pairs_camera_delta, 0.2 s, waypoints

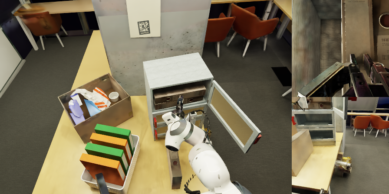R 218 10 1202, 26 -73 63, 7 67 74, 18. Camera 1389, -7 -67 -74

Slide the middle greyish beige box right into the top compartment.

position x=+5 y=+24 z=-21 rotation rx=-0.1 ry=+0.1 rz=+0.6 grip=+4
